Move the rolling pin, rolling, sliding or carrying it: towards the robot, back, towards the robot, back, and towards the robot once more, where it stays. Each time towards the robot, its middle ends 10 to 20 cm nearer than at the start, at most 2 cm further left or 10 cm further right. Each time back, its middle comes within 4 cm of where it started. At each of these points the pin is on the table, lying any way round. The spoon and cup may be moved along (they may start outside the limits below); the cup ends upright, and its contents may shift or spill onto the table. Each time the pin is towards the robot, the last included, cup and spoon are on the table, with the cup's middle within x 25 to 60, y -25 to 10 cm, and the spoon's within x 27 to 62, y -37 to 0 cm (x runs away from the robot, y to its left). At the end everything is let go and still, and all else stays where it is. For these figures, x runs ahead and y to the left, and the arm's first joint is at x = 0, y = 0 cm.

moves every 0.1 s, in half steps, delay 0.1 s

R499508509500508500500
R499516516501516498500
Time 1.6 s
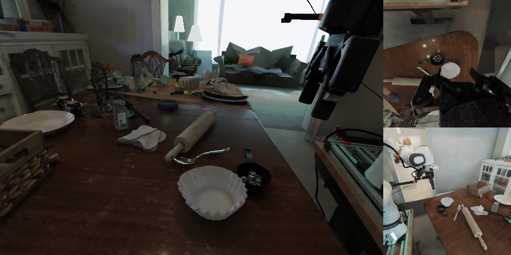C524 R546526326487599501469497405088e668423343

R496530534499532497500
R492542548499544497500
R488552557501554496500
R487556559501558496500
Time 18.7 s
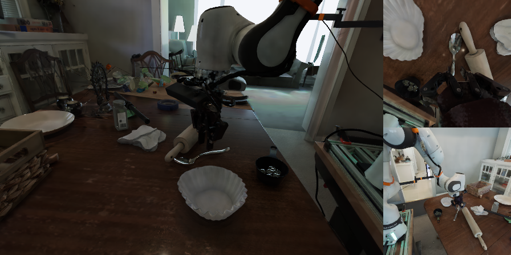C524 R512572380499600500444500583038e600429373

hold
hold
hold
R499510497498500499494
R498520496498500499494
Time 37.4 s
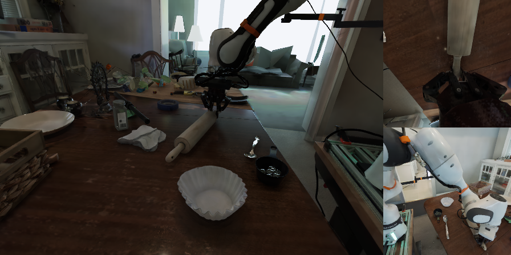C524 R527579457501600499409502542023e601442399

R497484501
R498486499
R499490497
R501494498
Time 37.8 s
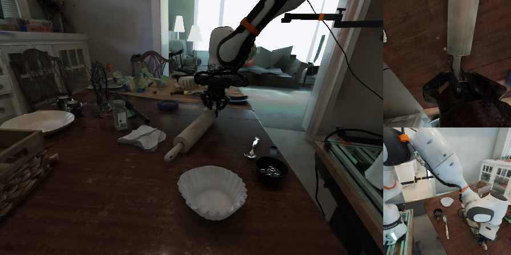C524 R526578458501600499409501542023e601441399

hold
R502502497
R504504498
R504504498
R504504498
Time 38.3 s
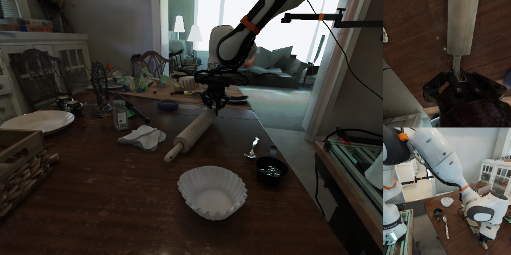C524 R526577458501600499409501542023e601441398

R504504498
R504504498
hold
hold
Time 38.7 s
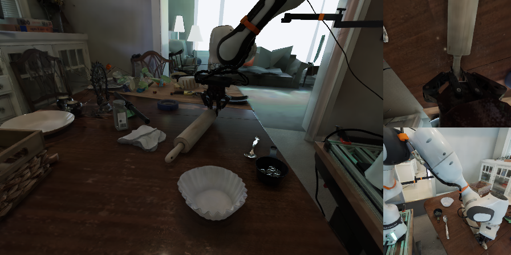C524 R527577458501600499409502542023e601441399

hold
hold
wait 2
R504500501
R511500498
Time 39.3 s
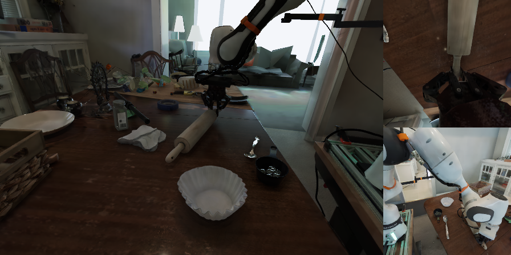C524 R527577457501600498409502542023e602441399

R537500496
R559498495
R581498495
R597494496
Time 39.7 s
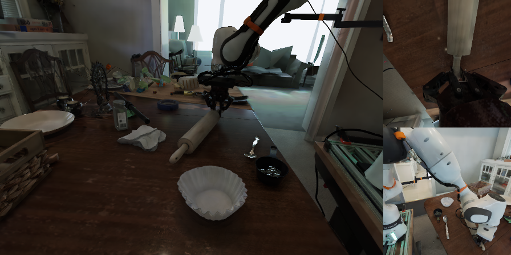C524 R531578456501600498409502542023e604439398

R590492496
R591490494
R591488492
R581488492
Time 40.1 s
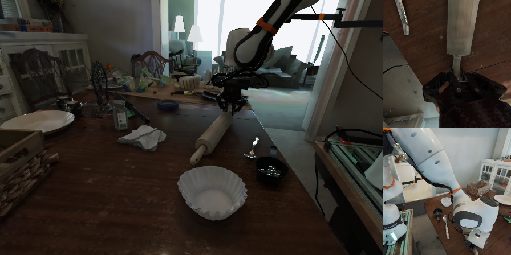C524 R547579455502600498409503542023e610435396

R579488494
R578488495
R562488499
R545488502
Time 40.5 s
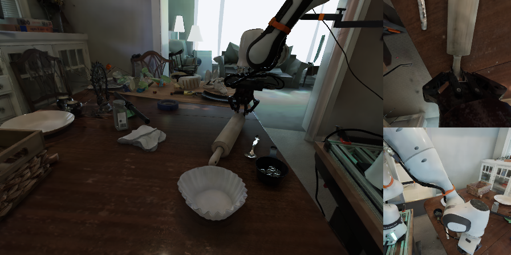C524 R559579453502600497409503542023e614431393

R515488506
R492488509
R459490513
R434492515
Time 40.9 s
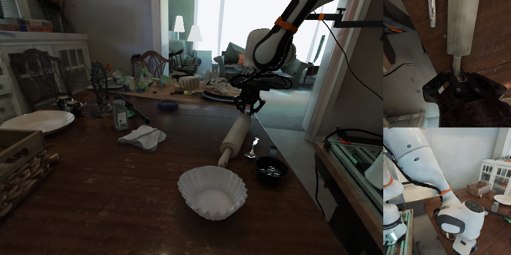C524 R562578453502600498409503541023e616430392

R410494518
R392498520
R397504519e448534523
R396510521e443540526
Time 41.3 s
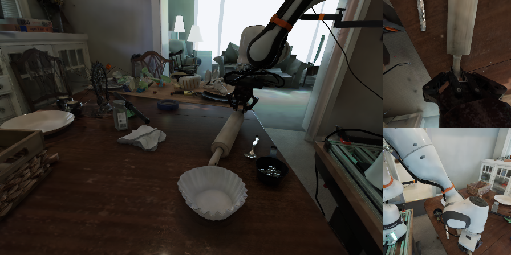C524 R550575453500600500408500540023e613431392

R395514523
R407516523498506499490
R407516526498506499490
R410518526499506497490
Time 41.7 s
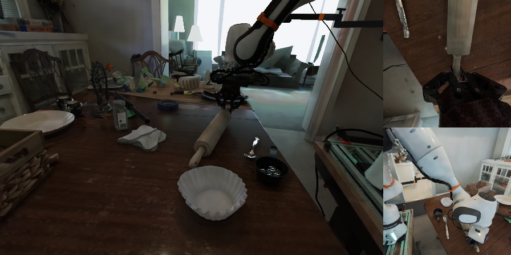C524 R538575454499600500408499540023e607434394

R425516524498506496490
R441516523498506496490
R468516519498506496490
R490516518501506496490
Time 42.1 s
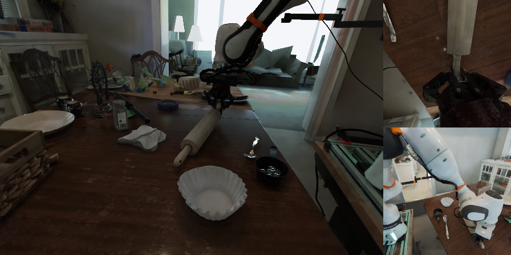C524 R529575455499600499408499540023e604437396

R524514511501506496490
R548512508501504496490
R574510505
R594504504
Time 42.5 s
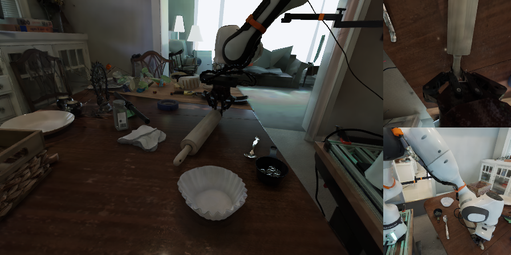C524 R533577455501600498409502541023e605437396

R589498505
R594492504
R594490501
R582488500
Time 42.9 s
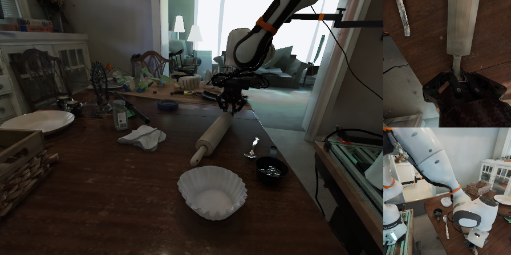C524 R545579454502600497409503541023e608435395

R582488500
R579488501
R564488502
R547488506
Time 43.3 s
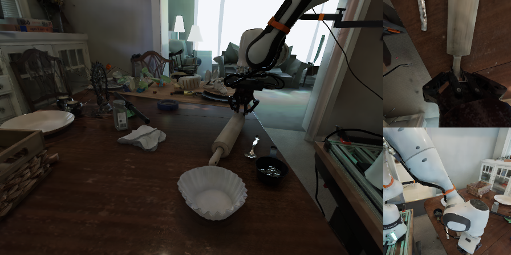C524 R557578453502600497409503541023e613431393

R519488508
R497490512
R464492517
R439492519
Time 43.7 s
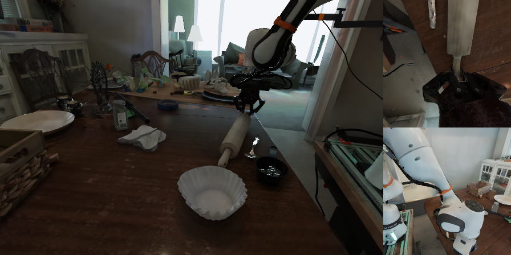C524 R561578452502600498409503541023e615430391

R410494521
R390498522
R399506520
R395512523498506499490e441540525
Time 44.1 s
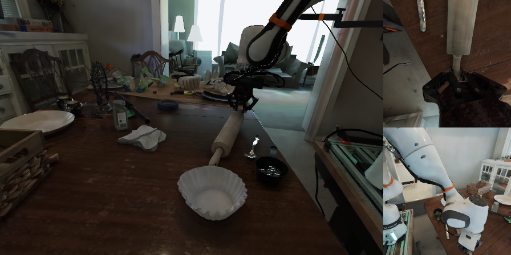C524 R552575453500600500408500540023e612430391

R395514525498506499490e439546529
R405516525497506498490
R408516524498506496490
R410516526498506496490
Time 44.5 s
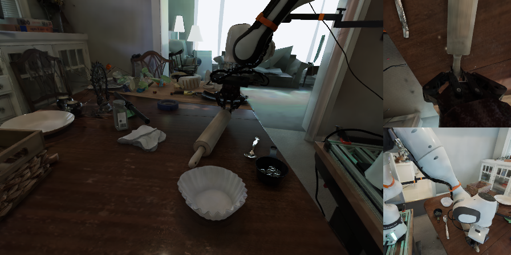C524 R538575454499600499408499540023e606434393

R425516524499506497490
R441516523499506497490
R469516517499506497490
R491516516501504496490
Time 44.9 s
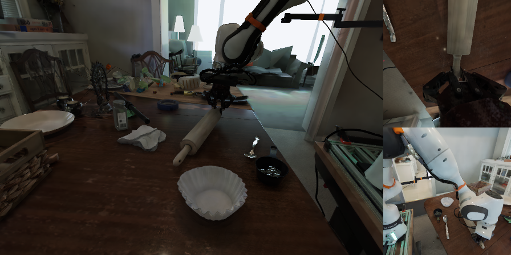C524 R530575455499600499408499540023e603437395

R522514510501504496490
R546512507501504496490
R574510505
R594504504
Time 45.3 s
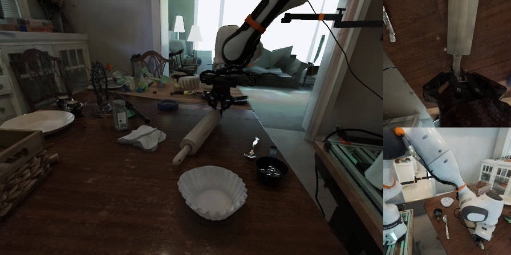C524 R532577455500600498409501541023e603438395

R588498507
R589492505
R581490502
R572490501
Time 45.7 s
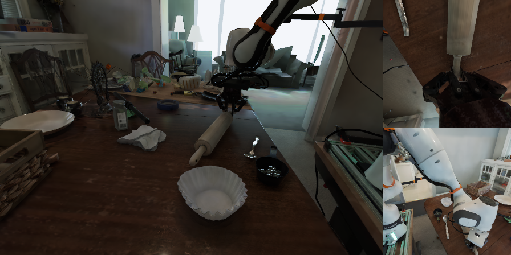C524 R545579455501600498409502542023e607435394

R557490502
R547490503
R537492506
R533492508
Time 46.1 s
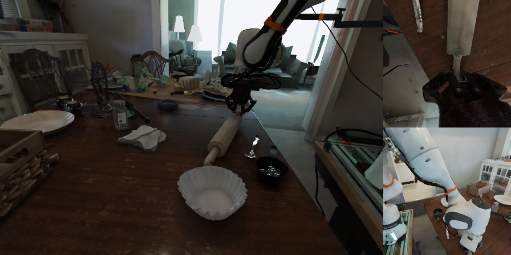C524 R553578453502600498409502541023e611432392

R529494510
R525494513
R523494513
R520496514
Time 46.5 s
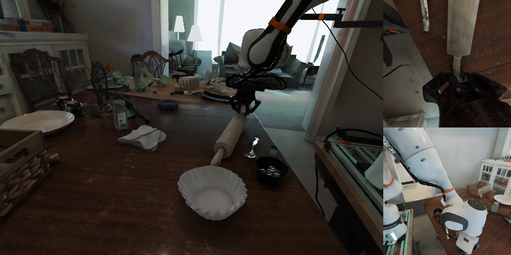C524 R558579452502600498409502541023e613431391

R520498514
R517498514
R513496516
R508494517
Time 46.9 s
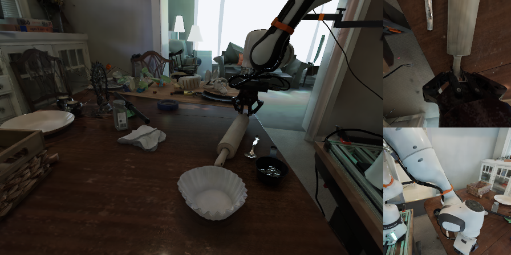C524 R560579452502600498409502541023e613430391

R505494518
R502494518
R502494518
R501494516
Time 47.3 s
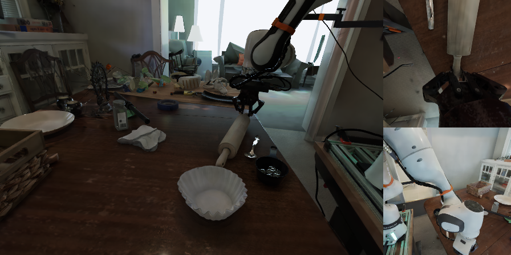C524 R561579452501600499409502541023e614430391

R500496510
R497498505
R494498501
R496500499
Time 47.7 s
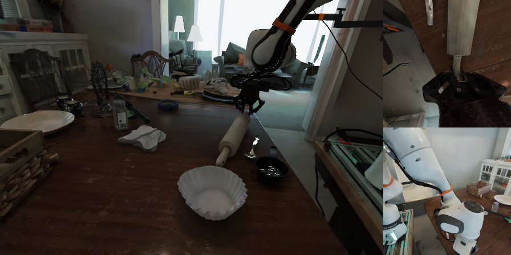C524 R561578454500600500409501542023e614430391

R496500499
R496500499
R496500499
R497500498
hold
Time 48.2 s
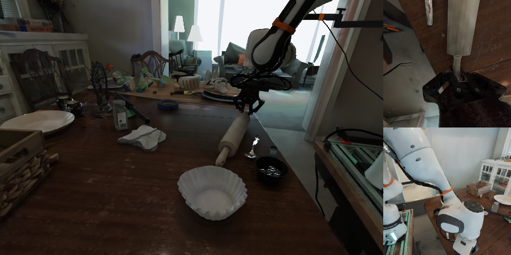C524 R561578454500600500409500542023e614430391

hold
hold
hold
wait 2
R500500500498500499527
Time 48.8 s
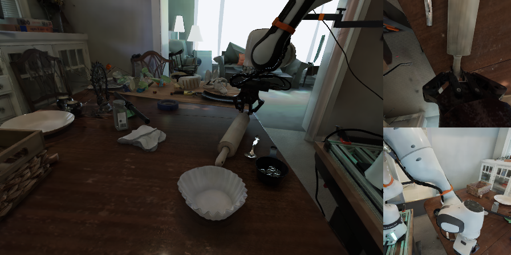C524 R561578454500600500409500542023e614430390

R500500500498500499527
R500498500498500499527
R501498498498500499519
R505482496498500499510
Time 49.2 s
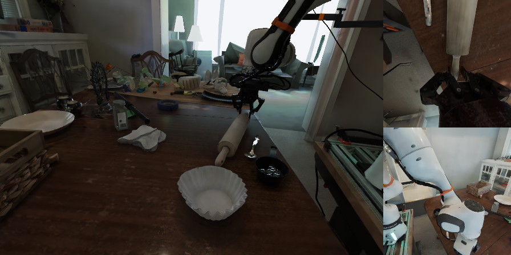C524 R560578454500600500409500542048e614429390

R505464496
R505430496
R506404495
R506402495
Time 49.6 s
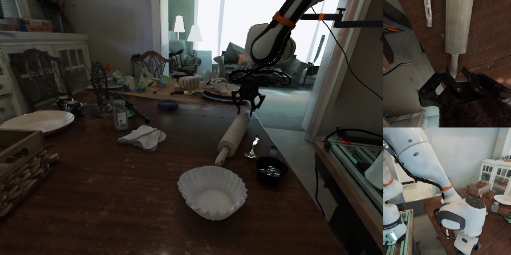C524 R560572455500600500409500542049e615428387

R509412494
R512446493
R513476495
R513500495
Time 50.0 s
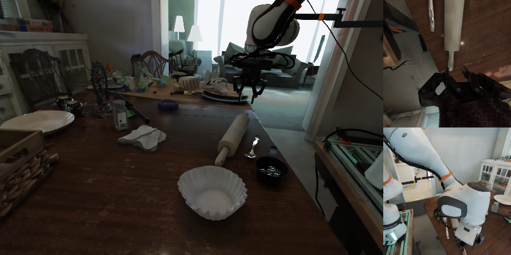C524 R559558455500600501409500542049e619423379

R513510495
R513512495
R512512496
R509510497
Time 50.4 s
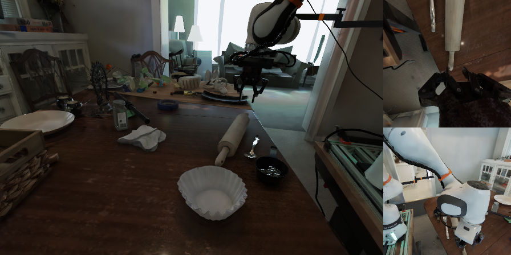C524 R560559454500600500409500542049e620423378

R506508499
R502504501
hold
hold
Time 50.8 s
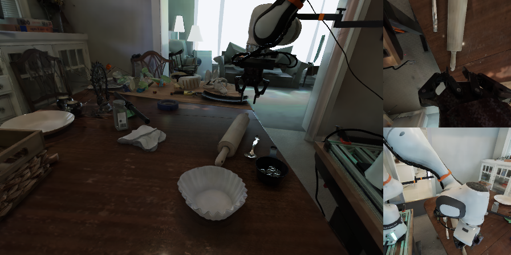C524 R561559454500600499409501542049e620423379

R496502502
hold
hold
hold
R498500503
R498500503
R498500503
R498500503
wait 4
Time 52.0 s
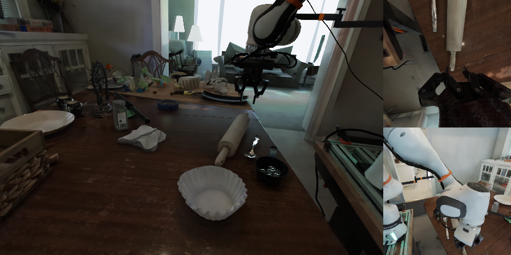C524 R560560454500600499409501542049e620423379

hold
hold
hold
hold
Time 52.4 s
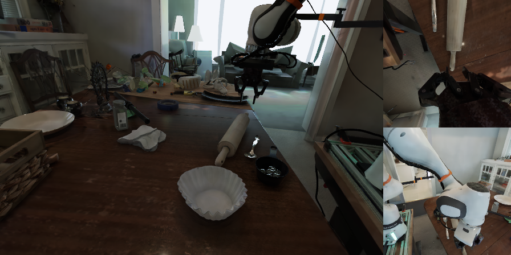C524 R560560454500600499409501542049e620423379

hold
hold
hold
hold
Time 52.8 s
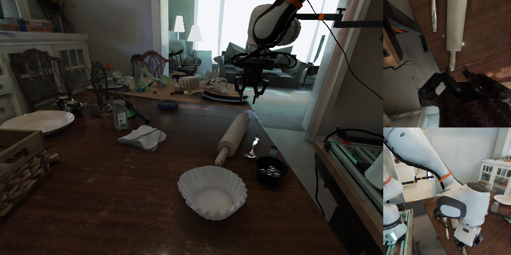C524 R560560454500600499409501542049e620423379

done
